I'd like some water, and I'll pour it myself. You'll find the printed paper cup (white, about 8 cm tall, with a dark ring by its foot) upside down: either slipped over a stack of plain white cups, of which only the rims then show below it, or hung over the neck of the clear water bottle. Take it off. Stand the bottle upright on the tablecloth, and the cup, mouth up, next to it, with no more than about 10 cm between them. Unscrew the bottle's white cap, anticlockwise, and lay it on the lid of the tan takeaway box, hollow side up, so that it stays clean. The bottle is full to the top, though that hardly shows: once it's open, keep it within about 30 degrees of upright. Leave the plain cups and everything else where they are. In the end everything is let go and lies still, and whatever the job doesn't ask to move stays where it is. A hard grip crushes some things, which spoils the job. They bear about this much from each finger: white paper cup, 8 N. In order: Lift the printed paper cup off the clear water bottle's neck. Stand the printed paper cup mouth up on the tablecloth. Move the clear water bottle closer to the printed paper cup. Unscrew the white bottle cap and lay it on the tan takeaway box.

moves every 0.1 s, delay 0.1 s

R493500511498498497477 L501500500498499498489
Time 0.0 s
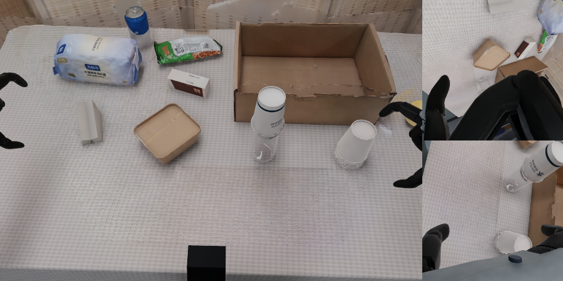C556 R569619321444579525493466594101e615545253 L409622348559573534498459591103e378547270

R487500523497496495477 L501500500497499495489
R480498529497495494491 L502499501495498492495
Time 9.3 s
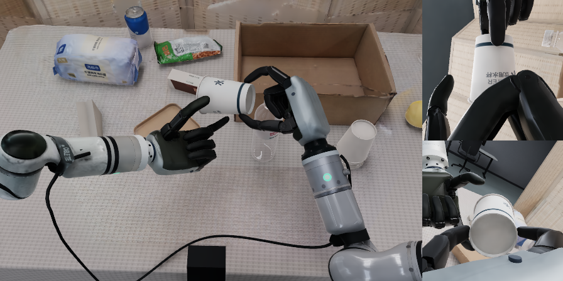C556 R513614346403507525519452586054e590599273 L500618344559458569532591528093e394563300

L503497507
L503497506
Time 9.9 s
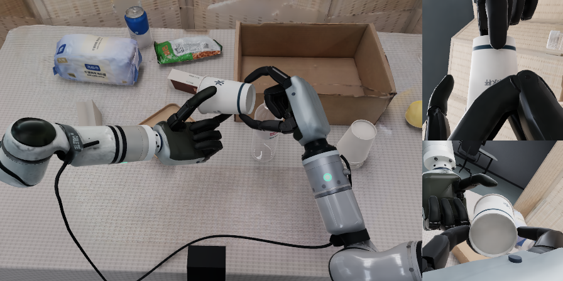C556 R513614346404507525519452586054e590599273 L502617348559458569532591528093e396561303

L501498503
hold
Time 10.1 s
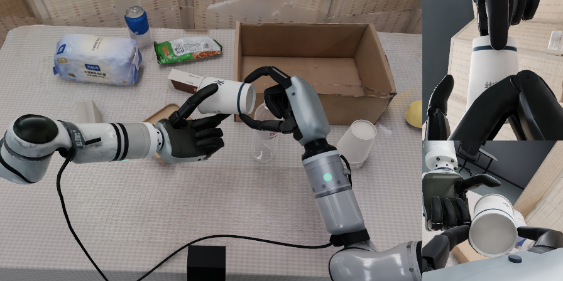C556 R513614346404507525519452586054e590599273 L502616348559458569532591528093e397560304

hold
hold
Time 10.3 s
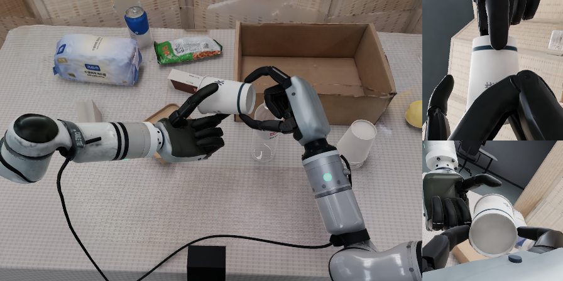C556 R513614346404507525519452586054e590599273 L502616348559458569532591528093e397560304

L499501500
L498502500500499500500
L499502500500499500465
L500501500500499500465
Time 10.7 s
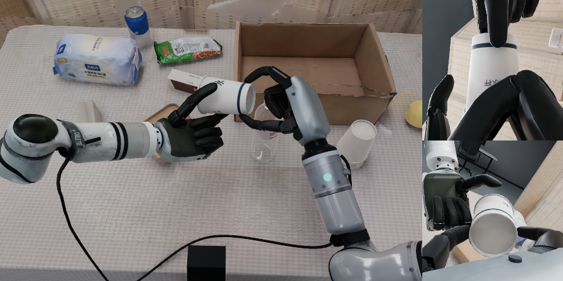C556 R513614346404507525519452586054e590599273 L502617349558458570532591528083e397560304

L500501499500500500487
hold
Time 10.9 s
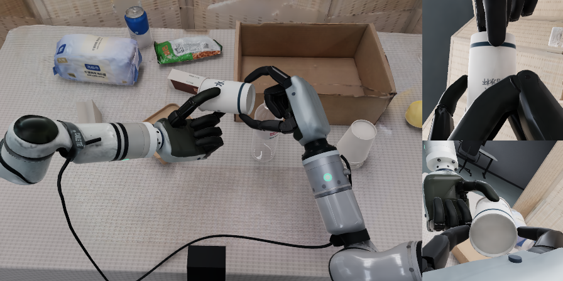C556 R513614346403507525519452586054e590599273 L502617349558458570531591528057e397561304

hold
hold
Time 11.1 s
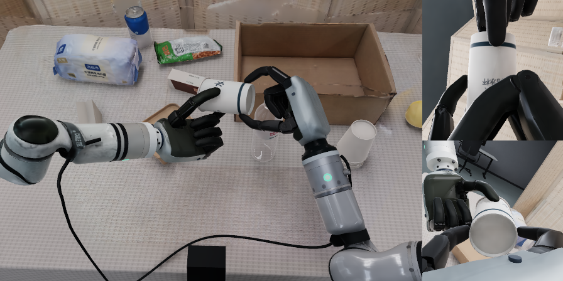C556 R513614346403507525519452586054e590599273 L502617349558458570532591528057e397561303

hold
R500500500500500500526
R501500500500500500526
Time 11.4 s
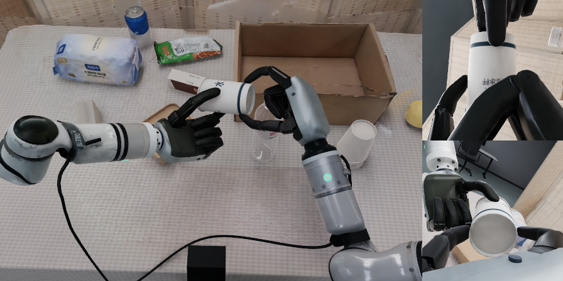C556 R513614346403507525519452586060e590599273 L502617349558458570532591528057e397561303

R507498498500500500514 L495502501
R512497495 L490504503501500501500
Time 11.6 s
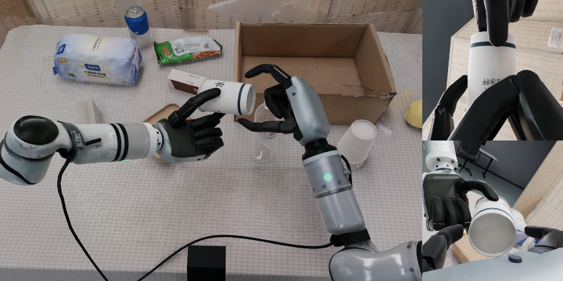C556 R514614346404507525519453586071e591598273 L502617348558458570532591528057e396561303

R521498495499499500517 L491508503507502507500
R527500496497498499517 L495512501512505512500
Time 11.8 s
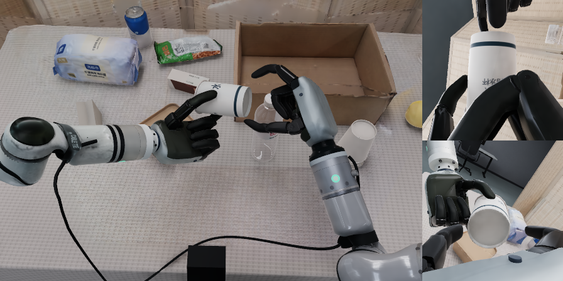C556 R518613344403507525519453586078e594595272 L500619348561458567529591531057e396561303

R528511506493496495510 L498514499513506513500
R523520513490494494500 L498514499512505512500
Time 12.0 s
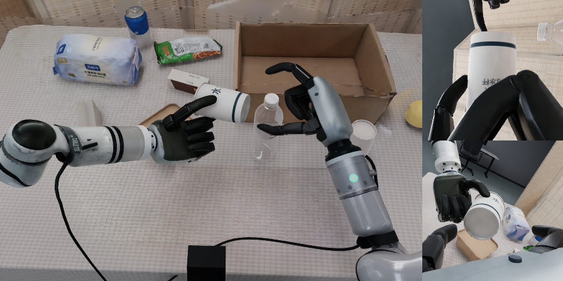C556 R524615345403510522516457589086e599591272 L499622348568457560522590539057e397560304

R514516511492496495500 L499509500508503508500
R512517511492496494500 L500509500507503508500
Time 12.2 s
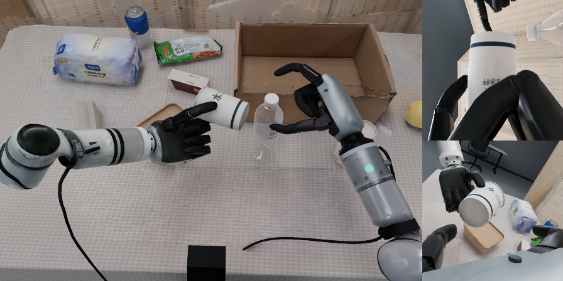C556 R528619348403515519512462592086e601586273 L499624348572458555518588544057e399560305

R513522514490493494500 L500511499510505510500
R515521514491495494500 L500510499509504508500
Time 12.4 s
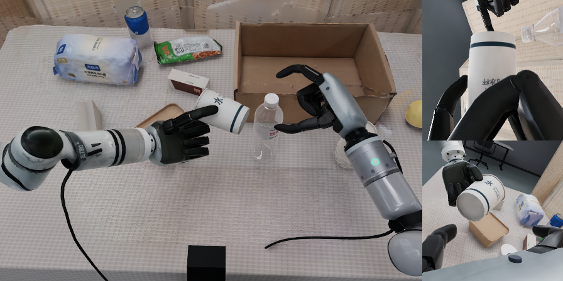C556 R530621349403518514508467594086e602583275 L499625347575459551515587548057e400560306

R512523512491495494500 L499510499509503508500
R511527512489493493500 L500511499510504510500
